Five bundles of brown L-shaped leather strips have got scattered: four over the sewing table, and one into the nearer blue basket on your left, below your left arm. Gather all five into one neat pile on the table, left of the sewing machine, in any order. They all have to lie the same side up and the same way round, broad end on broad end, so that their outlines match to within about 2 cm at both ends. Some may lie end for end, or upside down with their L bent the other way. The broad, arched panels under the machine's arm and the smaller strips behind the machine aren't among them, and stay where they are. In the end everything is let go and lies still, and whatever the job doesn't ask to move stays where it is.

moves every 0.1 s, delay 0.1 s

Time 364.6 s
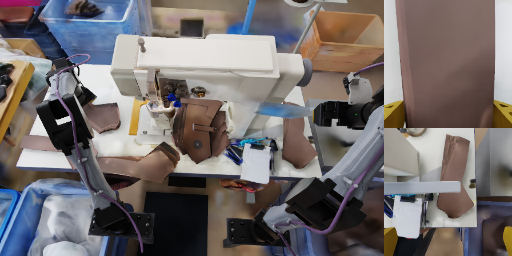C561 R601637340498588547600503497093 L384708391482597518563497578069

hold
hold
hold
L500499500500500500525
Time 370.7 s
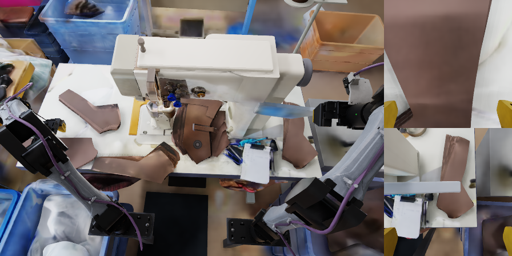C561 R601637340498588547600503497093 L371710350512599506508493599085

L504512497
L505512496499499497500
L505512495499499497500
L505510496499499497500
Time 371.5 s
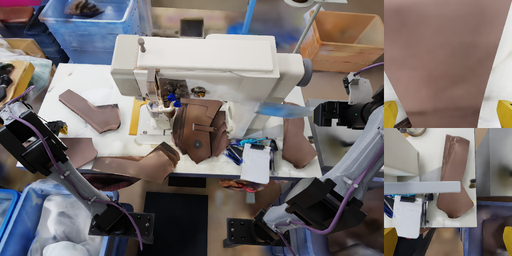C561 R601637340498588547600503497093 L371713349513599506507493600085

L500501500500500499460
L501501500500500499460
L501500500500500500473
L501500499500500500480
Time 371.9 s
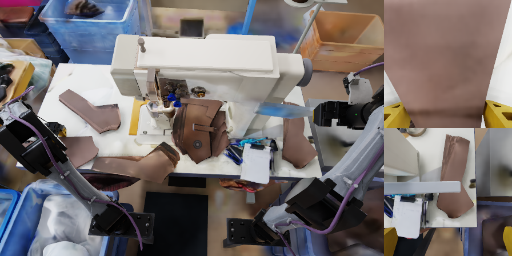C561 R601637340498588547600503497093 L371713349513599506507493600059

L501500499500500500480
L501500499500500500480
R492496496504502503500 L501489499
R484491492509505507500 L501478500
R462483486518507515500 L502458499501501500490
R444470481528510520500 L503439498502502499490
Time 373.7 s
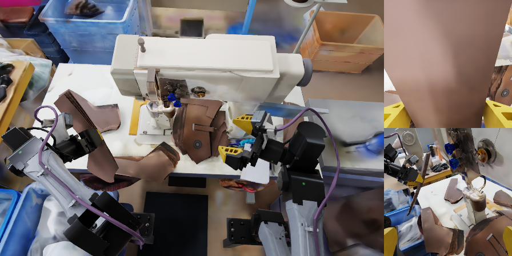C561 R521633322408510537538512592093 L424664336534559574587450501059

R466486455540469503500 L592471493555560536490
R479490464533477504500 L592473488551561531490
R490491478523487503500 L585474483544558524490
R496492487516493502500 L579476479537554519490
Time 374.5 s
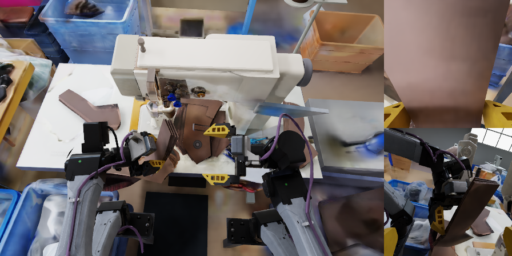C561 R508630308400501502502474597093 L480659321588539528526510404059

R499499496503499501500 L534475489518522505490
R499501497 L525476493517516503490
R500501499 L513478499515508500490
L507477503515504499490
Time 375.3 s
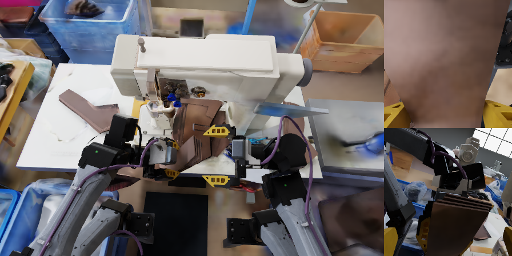C561 R508630307400500501501469595093 L492659315589546506499516401059

L503479503512502497490
L501486501508502498490
L501493499505501499490
L500498499
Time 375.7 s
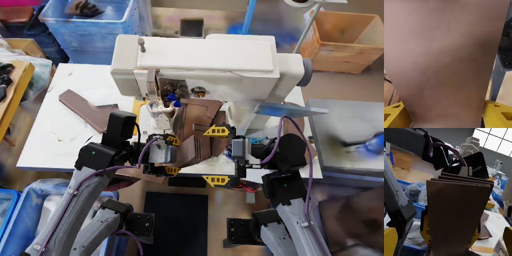C561 R508630307400500501501470595093 L493654316590543509498525403059

hold
hold
hold
hold
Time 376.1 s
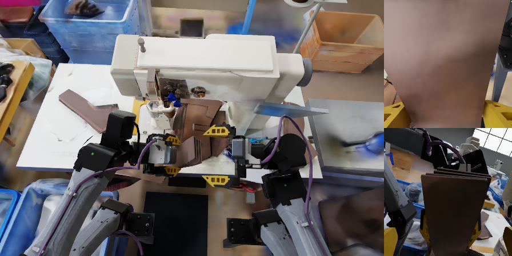C561 R508630307400500500500470596093 L493653316590542509497527404059

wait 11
R494499499
R488498499
R480498499
R476497504500502500500
R476497510500504500500
R478497514500506500500
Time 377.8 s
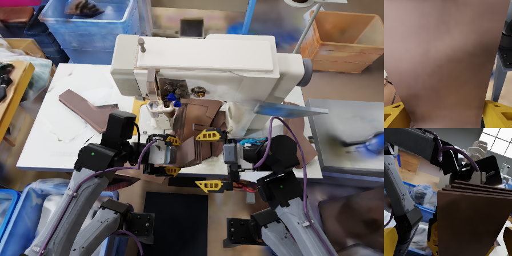C561 R502630304400499495496470595093 L493653316590542509497527404059

R481495511500505500500
R483492508502505500500
R489489507503505500500
R494489507503504500500
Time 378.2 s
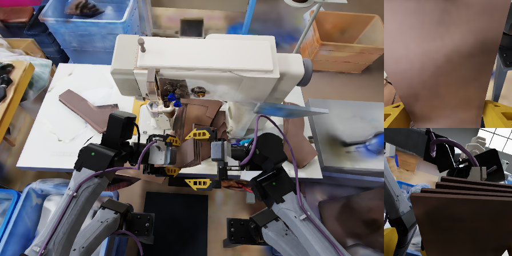C561 R497632306400500497497472596093 L493653316590542509497528404059

R497490507502504500500
R498491507502503500500
R498491506502503500500
R498492506
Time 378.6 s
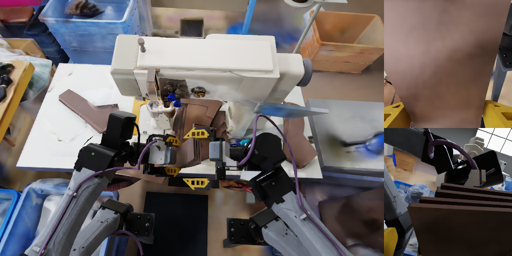C561 R496631306400500498499471596093 L493653316590542509497527404059

R498493505
R498497503
hold
hold
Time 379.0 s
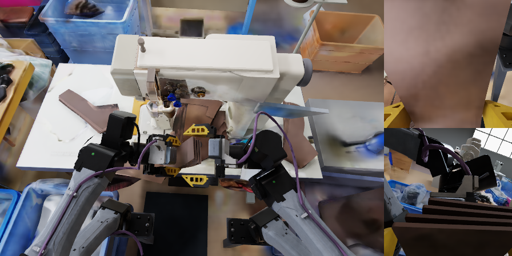C561 R496629307400500501501469595093 L493653316590542509497527404059

hold
hold
hold
R500499499500499500460
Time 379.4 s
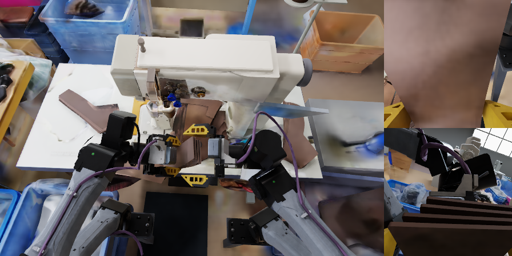C561 R496630307400500501501470595093 L493653316590542509497527404059

R500499499500499500460
R500500499500499500469
R500501496500498500481
R500501496500498500482
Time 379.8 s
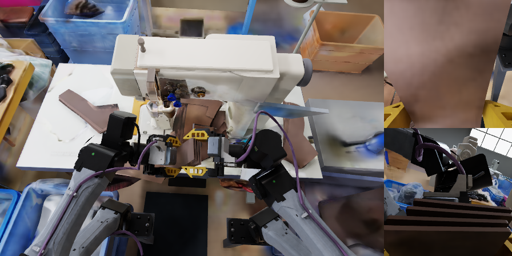C561 R496629309400500503503470595062 L493653315590542509496527404059

R500501496500498500482
R500501496
R500501496
R500501497
R500501497
R500501497
R500501497
R500501497
R500501497
R500501497
R500502497
R500502497
R500502498
R500502498
R500502498
R500502497
R500502498
R500502498
R500502498 L500499500500500500527
R500502498 L500499500500500500527
L500499501500500500520
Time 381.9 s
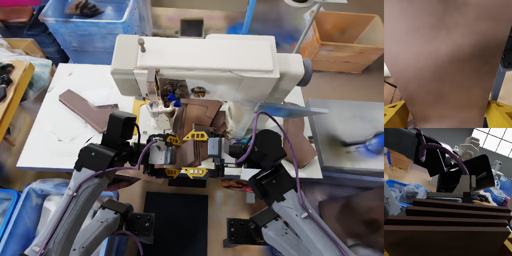C561 R496630307400500499499469595062 L493653316590542509497526403074

R500498508500505501490
R500498509500505501490
R500498509500505500490
R501498508500505501490 L495499501
R501498508500505501490 L490499502502500502500
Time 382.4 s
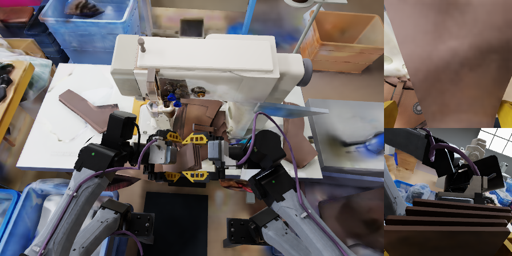C561 R496630306400500497497469595062 L493653316590542509497525403085

R501498507499504500490 L481497500
R500500505499503500490 L476497496500501503500
R500500502 L475495491498502502500
L479495483496505500500
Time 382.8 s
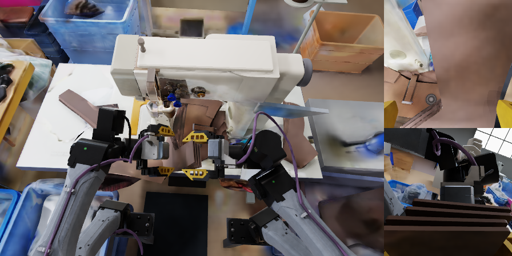C561 R496629307400500500500469595062 L487650320589543515501531405085

L486495478495506498500
L492496476495506497500
L498498478494506497500
L501499481495504497500
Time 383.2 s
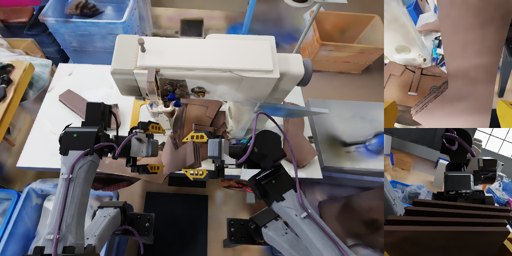C561 R496629307400500500500469595062 L481648319589543514500532405085

L502500485494503498500
L502501487494502498500
L502501488493502498500
L502501489494501498500
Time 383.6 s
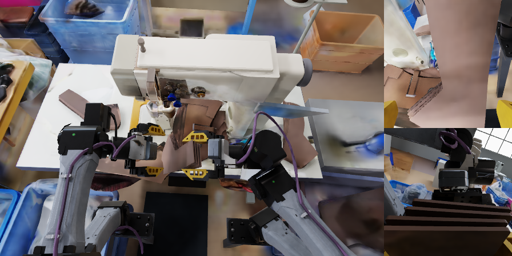C561 R496629307400500500500469595062 L481648318589543512498532405085

L502501490494501498500
L501501493495500498500
L501501495496500499500
L500502497
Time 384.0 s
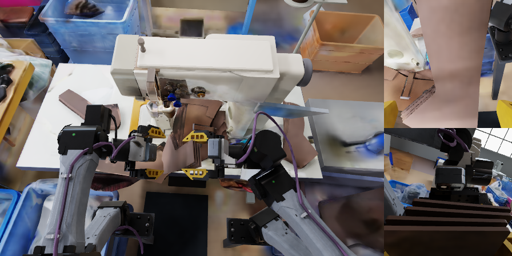C561 R496630307400500500500470595062 L481647316590542510497528404085

L500502499
hold
hold
hold
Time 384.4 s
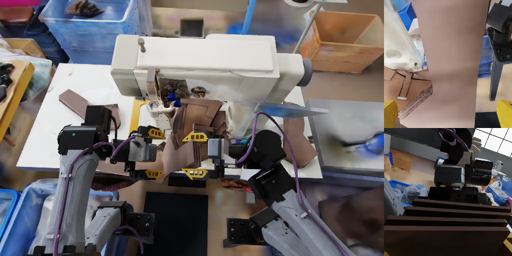C561 R496630307400500500500470595062 L482648315590542509497527404085

hold
hold
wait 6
R501500503493503500490
R502501505486507499490
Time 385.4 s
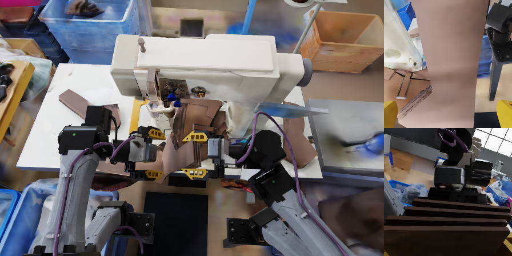C561 R496630307400500500500470595062 L482648315590542509497526404085

R506504512470516499490
R510508518456523499490
R515512521446529501490
R519518525439533503490
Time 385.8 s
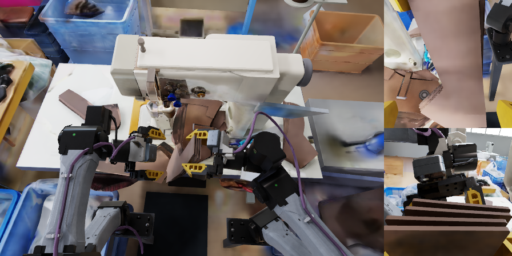C561 R497633311401504515515498599062 L482648315590542509497526404085

R521525530435536505490
R522529531434538507490
R522531531435539509490
R522533530437540511490
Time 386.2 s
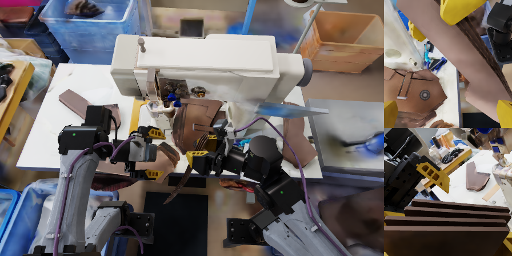C561 R503643319411521541546554571062 L481648315590542509497527404085

R521537532438543513490
R518544534438544513490
R514552534439546513490
R511554532441546513490
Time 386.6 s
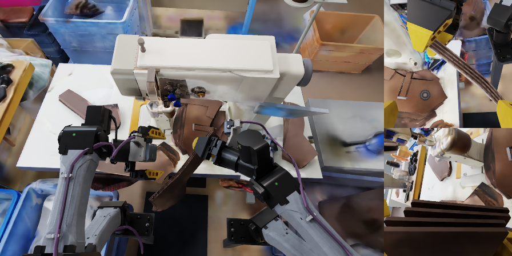C561 R508658327429547553557582504062 L481648315590542509497527404085

R508549528448545512490 L502508501502502506500
R506545526454542512490 L505515502503504512500
R503530519467535510490 L507530509507502524500
R501518515476528509490 L508540518510499533500
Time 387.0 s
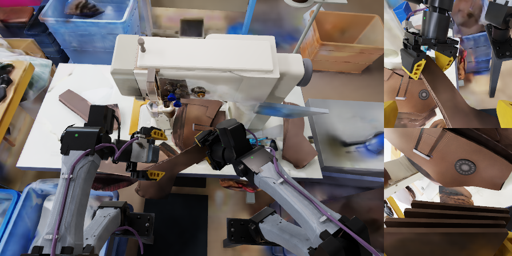C561 R511680334449573545541567438062 L483650315588547507492528404085

R499504510487518507490 L506544527513488536500
R498495507493511506490 L504542538516479535500
R499492506497507505490 L502535542519468528500
R498491506499504504490 L502526545522462522500
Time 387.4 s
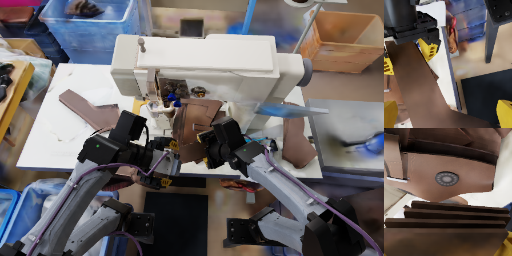C561 R511685336453578542526558423062 L489665314569572509480531407085

R499492505499503503490 L500515542524459513500
R498492505500502503490 L499504540526459506500
R498493504 L496495537524464499500
R498497502 L496487533521469496500
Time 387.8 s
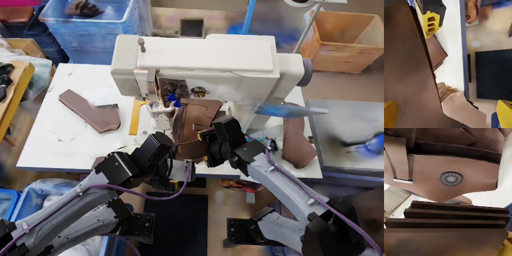C561 R511683337453577543523558422062 L491675317549580536496543410085

L496483529517477494500
L498482524513484495500
L500484518511489496500
L501486515509493496500
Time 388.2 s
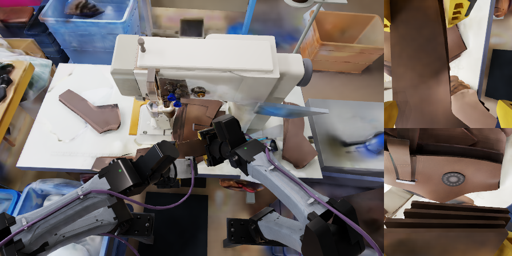C561 R511683338453577544522558422062 L489675322542575551512551415085

L502487513508495497500
L501488513508495497500
L501489511507496498500
L501492508505497498500
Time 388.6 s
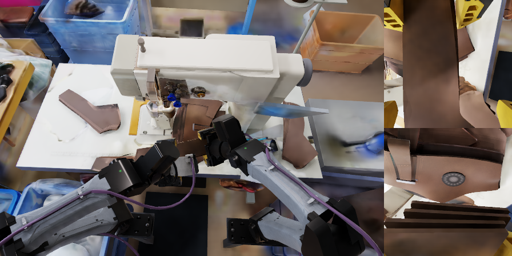C561 R511683338453577544522558422062 L490673324541572556516555418085

L501495504503499499500
L501497501
hold
hold
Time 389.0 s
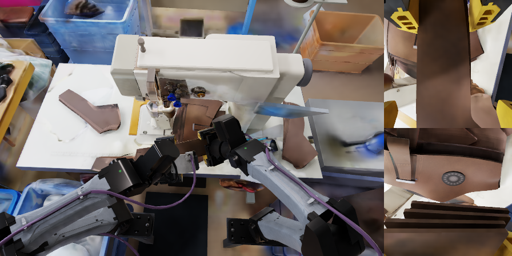C561 R511683337453577543522558422061 L490672326541569559519557420085

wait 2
L503506505
L505512511500499500500
L509519516
L511524519
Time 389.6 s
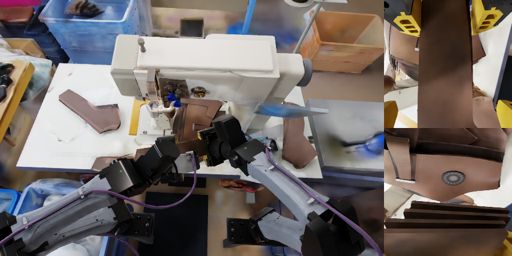C561 R511683337453577543522558422061 L491672327541568560520558421085

L512523518
L513519516
L511509510500503498500
L508504506500503498500
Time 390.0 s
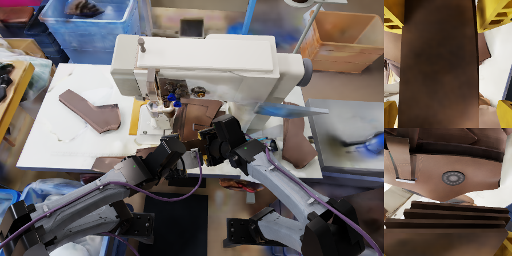C561 R511683337453577543522558422061 L493679332538570561520558421085

L505503503499503499500
L503505501499503500500
L501506500498503501500
L501507499498503501500
